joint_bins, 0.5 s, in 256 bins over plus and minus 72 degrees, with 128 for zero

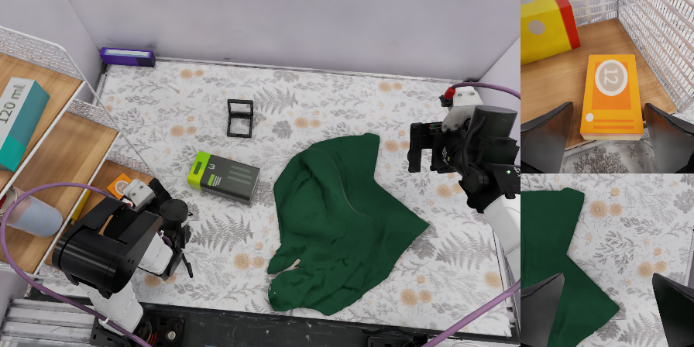R joints 1 88 75 -32 0 -10, 413 -306 202, 72 0 -70, 14 -98 15, 92. L joints -17 111 15 72 -70 -22, 299 378 35, 56 82 -13, 82 -57 -1, 77. Camera 54 50 854, 39 2 -92, 8 -100 2

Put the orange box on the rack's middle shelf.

128 128 128 128 128 128 254 128 127 128 126 128 127 213
